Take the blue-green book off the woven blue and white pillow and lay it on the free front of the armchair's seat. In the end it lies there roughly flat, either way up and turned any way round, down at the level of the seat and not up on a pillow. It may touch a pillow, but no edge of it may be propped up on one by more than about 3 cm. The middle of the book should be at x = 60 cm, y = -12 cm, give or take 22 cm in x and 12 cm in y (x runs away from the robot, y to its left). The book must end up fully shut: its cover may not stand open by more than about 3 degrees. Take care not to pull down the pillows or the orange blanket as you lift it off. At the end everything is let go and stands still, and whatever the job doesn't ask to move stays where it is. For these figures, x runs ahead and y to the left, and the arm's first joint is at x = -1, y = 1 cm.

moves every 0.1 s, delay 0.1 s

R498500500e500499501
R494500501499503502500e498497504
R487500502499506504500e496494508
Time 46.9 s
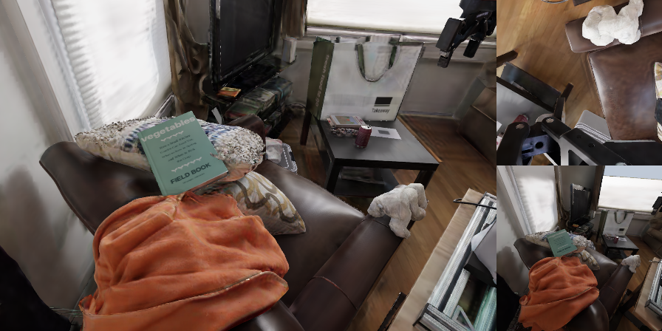C536 R622541414513598512412517455089e666468297

R477500504498510506500e493491514
R466499507497514509500e490486520
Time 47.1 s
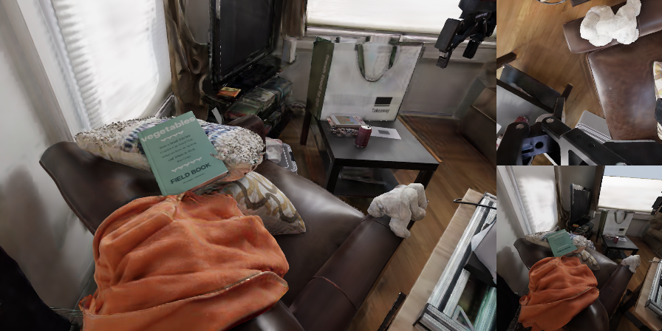C536 R621542414512599511411516457089e666468298

R456497510496517510500e486482527
R448497512494521512500e482479534
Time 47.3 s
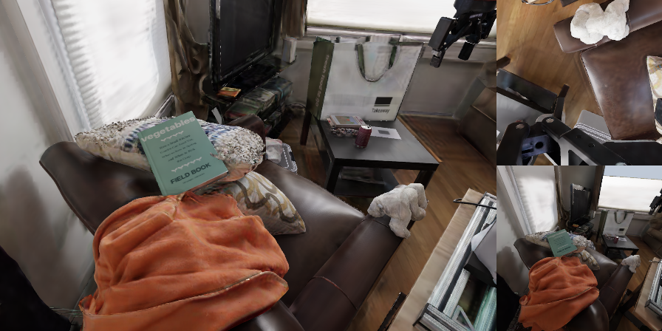C536 R617542414508599510408511463089e665467300

R440498514492524513500e478477540
R433499516490528513500e475476546
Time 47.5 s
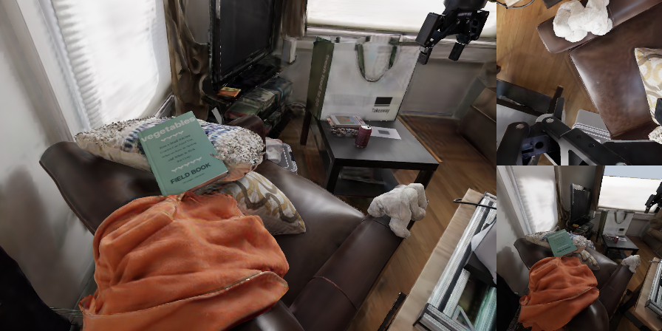C536 R610542415502600506404504472089e663464303

R427500517488531514500e471476551
R421501518485533514500e468478555
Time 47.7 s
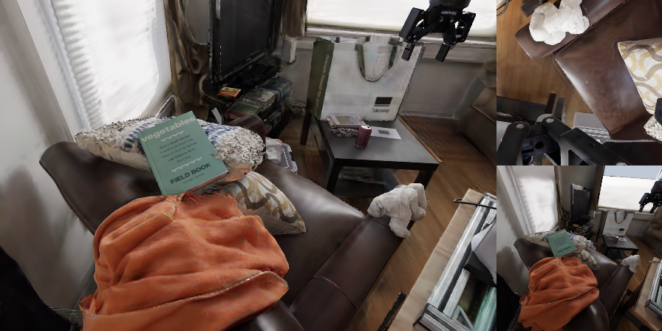C536 R600542416495600502401495486089e660461308

R416502519483535514500e465480558
R412504519481537513500e462483561
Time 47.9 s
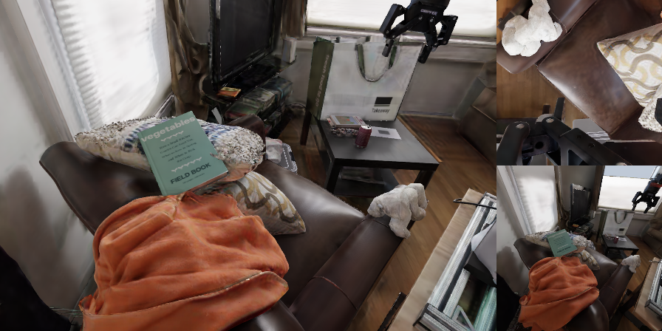C536 R589543417487599496401487503089e657459315

R408506519478539512500e459487563
R404508518475540511500e456491564
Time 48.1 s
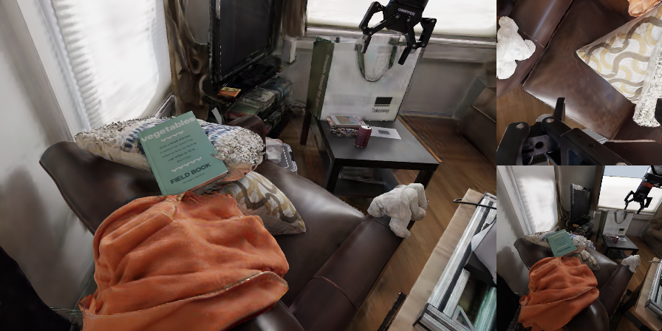C536 R577543419478597490405481523089e652456322

R402510518472541510500e454495565
R401513518470542508500e452500566
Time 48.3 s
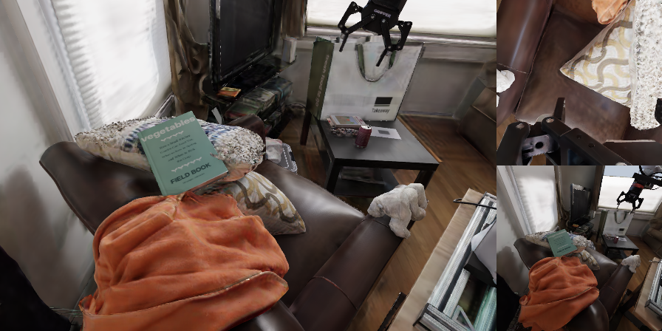C536 R563544420469594483413479544089e646455330

R401515517467542507500e452506565
R402518516465542506500e451511563
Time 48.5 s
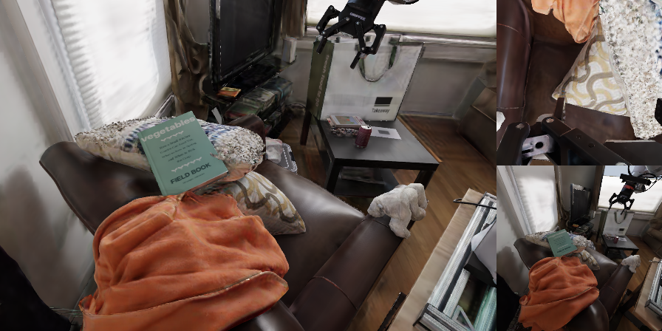C536 R549546421461589476425484564089e640455338

R404520514463541504500e451515561
R407522513462540503500e452520558
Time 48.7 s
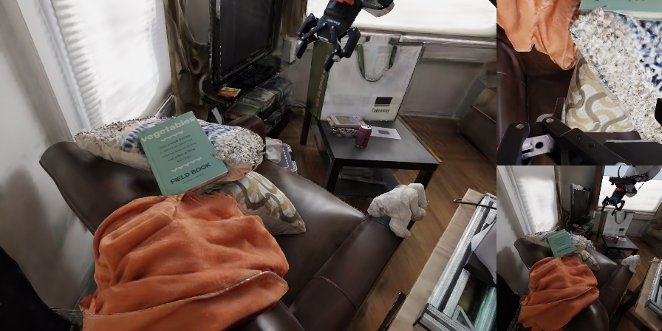C536 R535549421452583470441494580089e633456347

R410523512461539501500e453524555
R413525511460538500500e454528551
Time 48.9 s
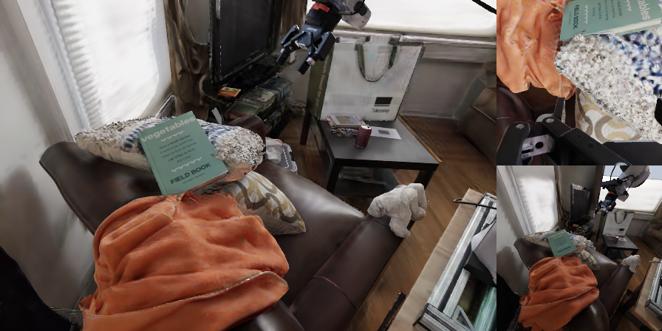C536 R522553422445576465458510590089e627458354

R418526510459536499500e456530548
R423527509459534499500e458533544
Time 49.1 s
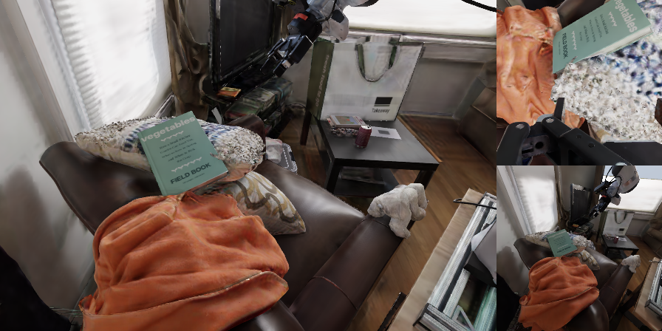C536 R511557422438568462475529592089e621461361

R429527509460531498500e461534540
R435527509462529498500e464534535
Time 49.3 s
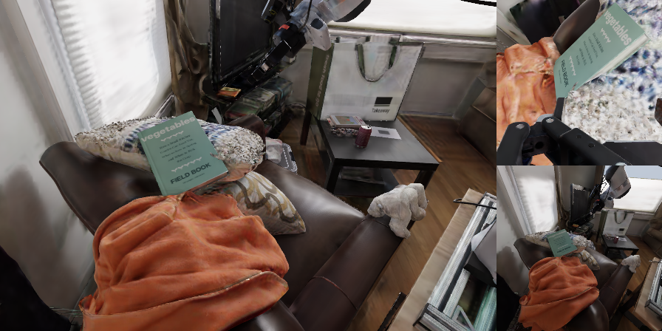C536 R500561422432561460491548587089e615466366

R441525508464527497500e467534531
R447524508467524497500e471532527
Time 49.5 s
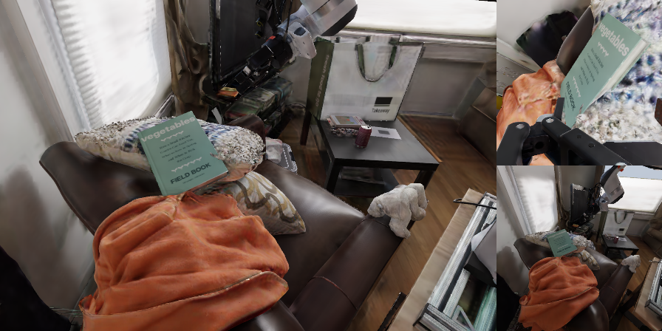C536 R492565422427554459503564577089e610470371

R454521507470521497500e475530523
R460518507473518498500e478527519
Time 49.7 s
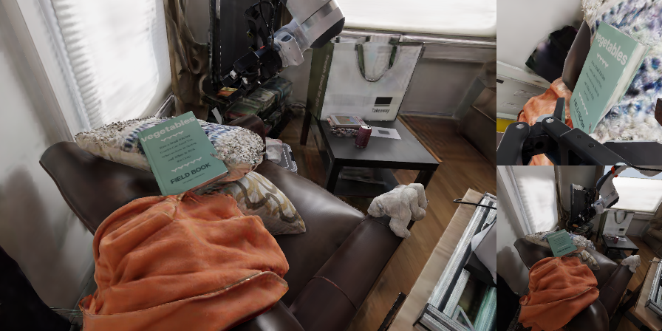C536 R485569421423549459513575565089e606474375

R467515507477516498500e482523515
R473511507482512498500e486519512
